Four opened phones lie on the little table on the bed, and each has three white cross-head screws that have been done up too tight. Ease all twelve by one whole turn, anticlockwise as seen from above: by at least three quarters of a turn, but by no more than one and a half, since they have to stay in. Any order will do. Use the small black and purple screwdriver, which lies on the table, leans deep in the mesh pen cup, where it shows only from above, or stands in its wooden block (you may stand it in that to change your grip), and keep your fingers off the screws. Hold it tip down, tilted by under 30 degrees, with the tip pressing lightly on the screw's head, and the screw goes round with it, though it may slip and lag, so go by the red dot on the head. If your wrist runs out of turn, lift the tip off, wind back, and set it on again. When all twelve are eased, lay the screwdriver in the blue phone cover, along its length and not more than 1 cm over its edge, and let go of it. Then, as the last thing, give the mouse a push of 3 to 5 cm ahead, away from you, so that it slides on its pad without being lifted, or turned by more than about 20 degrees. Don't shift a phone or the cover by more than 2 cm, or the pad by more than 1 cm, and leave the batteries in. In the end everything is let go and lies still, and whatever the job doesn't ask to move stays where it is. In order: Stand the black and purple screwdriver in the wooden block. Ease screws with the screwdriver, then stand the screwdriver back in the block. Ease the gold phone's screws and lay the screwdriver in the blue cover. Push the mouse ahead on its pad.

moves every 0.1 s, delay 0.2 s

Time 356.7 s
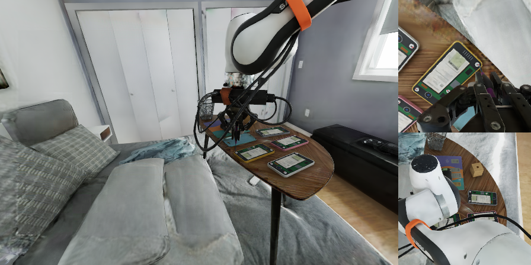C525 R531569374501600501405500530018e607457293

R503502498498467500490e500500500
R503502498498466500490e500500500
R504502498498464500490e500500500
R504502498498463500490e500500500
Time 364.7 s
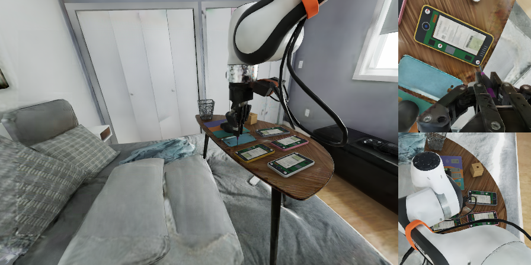C525 R532565373500600501434501425018e608457289

R500504501500525500490e500500503
R500505501500530500490e500500504
R500506501500532500490e500501504
R501507501500533500490e500501504
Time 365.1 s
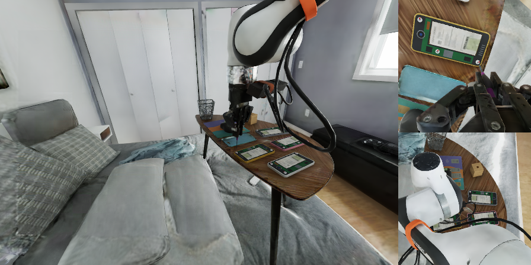C525 R532565373500600500419500441018e608457290

R501507500500531500490e500500503
R502507500500528500490e500500503
R502506499500523499490e501500502
R503504499500517499490e501500501
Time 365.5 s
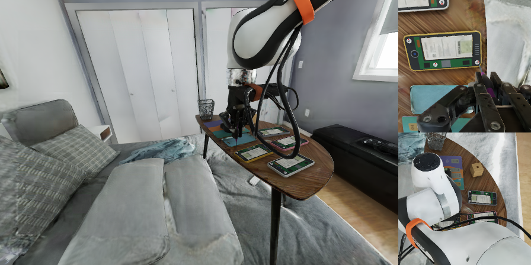C525 R531567373499600500405499470018e608457291

R503503499501510499490e502500500
R503502499501506499490
R504501499501503499490
R504501499
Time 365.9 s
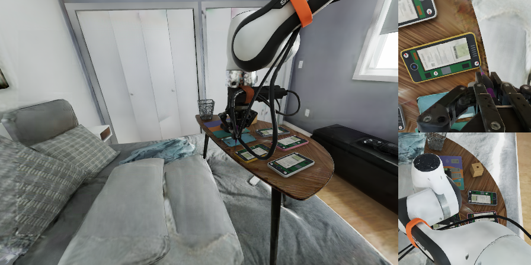C525 R531568373499600500401499483018e607457292

R504501499
R504501500
R504500500
R503500500
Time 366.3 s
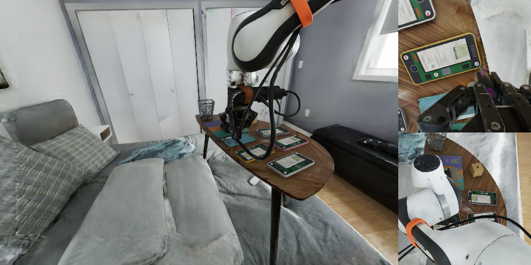C525 R531568373499600500401499484018e607457292

R502499499
R501498499
R501498499
R501498499
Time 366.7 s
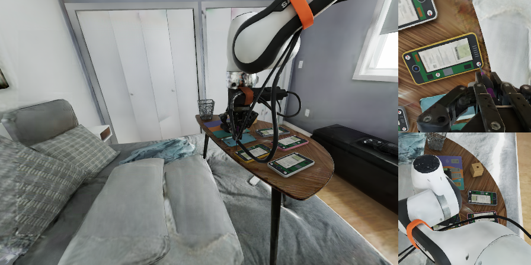C525 R532569373500600500401500484018e608457292

R501498499
hold
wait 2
R501502499e499500500
R501505499e498501502
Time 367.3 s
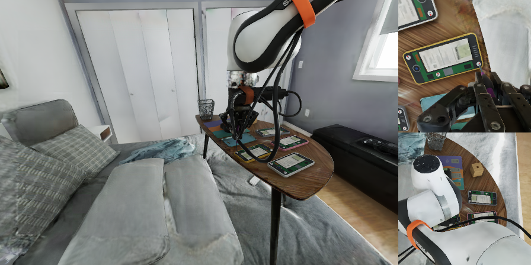C525 R532568373500600501401500484018e608457292

R501506499499500499490e497501503
R500505500e497501503
R499503501
R499502502
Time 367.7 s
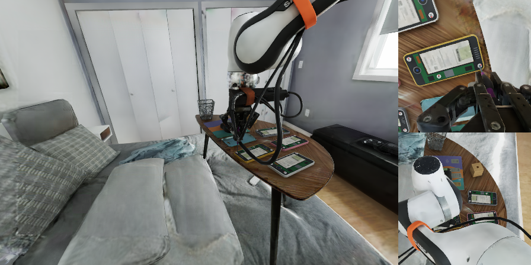C525 R532569372500600500401500484018e608457292

R499502502
R499502502
R499502502
R499502502
R499502502
R499502502
R499502502
R499502502499499500490e497501503
R499502501499497500490e497501503
R499502501499493499490e498501502
R500502500499488499490e498500502
R501502499499483499490e499500501
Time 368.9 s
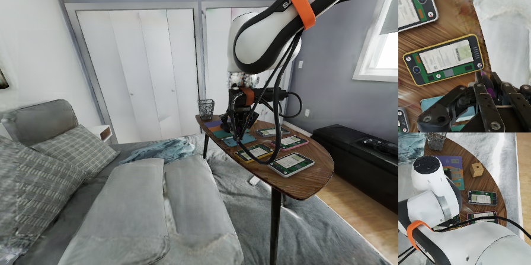C525 R532569373500600500401500483018e608457292

R501502499499479499490e499500501
R502502498499475499490e500500500
R502502498499471499490e500500500
R502502498499468499490e500500500
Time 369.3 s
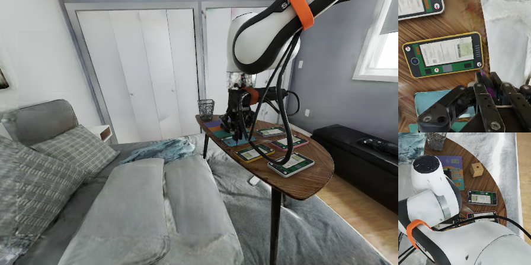C525 R532569373500600500407500463018e607457292

R502502498499466500490e500500500
R502502498499464500490e500500500
R503502498499463500490e500500500
R503502498499462500490e500500500
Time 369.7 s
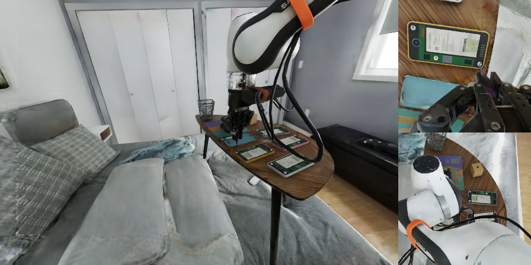C525 R532569374500600501421501439018e607457292

R503502498499461500490e500500500
R503502498499460500490e500500500
R503502498499460500490e500500500
R503502498499461500490e500500499
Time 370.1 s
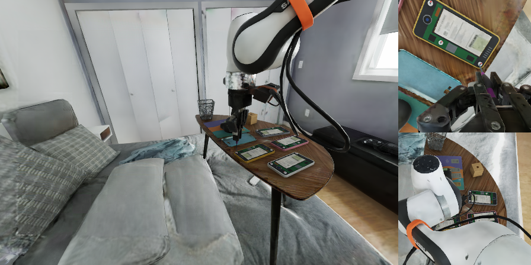C525 R532569374500600501449501414018e607457292

R503502498499462500490e500500499
R503502497499464500490e500500499
R503502497498465500490e500500499
R503502497498467500490e501500500
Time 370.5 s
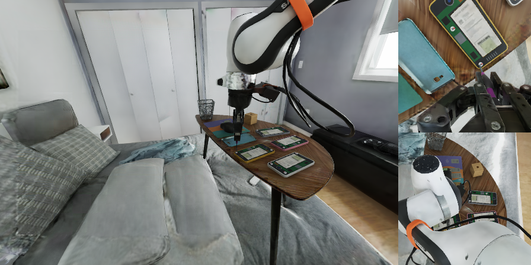C525 R532569374500600501485501401018e607457292

R503502497498470500490e501500500
R503502497498473500490e501500500
R503502497498476500490e501500500
R503502497498480500490e501500500
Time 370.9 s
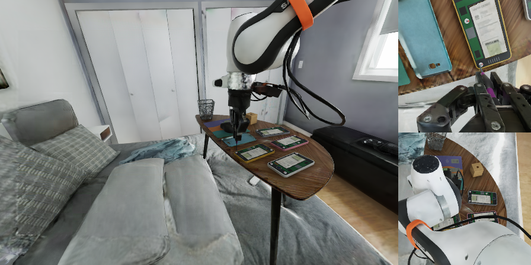C525 R532569374500600501515501401018e607457292

R503502497498484500490e501500499
R503502497498488500490e501500500
R503502497498492500490e501500500
R503502497498495500490
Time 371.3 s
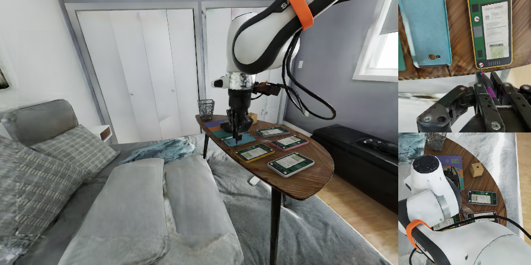C525 R532569374500600501531501405018e607457292

R503502497498497500490
R503502497
R503502497
R503502497
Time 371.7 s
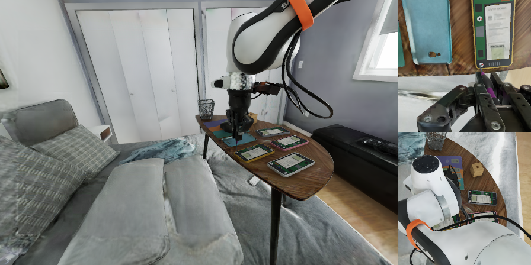C525 R532569374500600501534501406018e607457292

R503502497
R503502497
R503502497
R503497497
R503492497
R503481498499499498490
R501471500500499497490
R500468506503499492490
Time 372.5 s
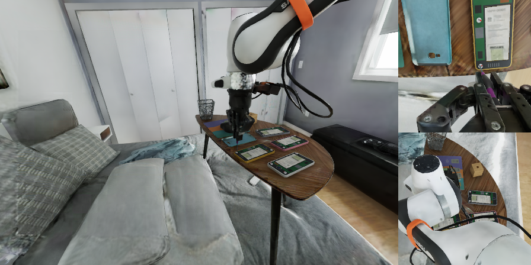C525 R533569374501600500534500406018e607457292

R500470510506499486490
R500477513508500481490
R498484516509501478490
R496490519510501476490
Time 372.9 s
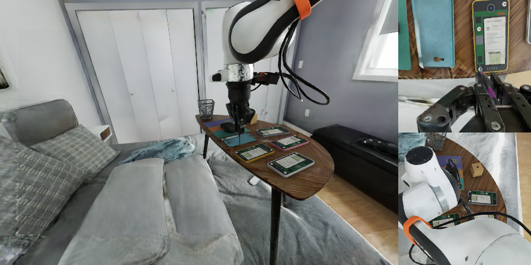C525 R535562377513599505536500407018e605458293

R496493522510501475490
R496496523510501475490
R496496523510502475490
R496500524511502475490
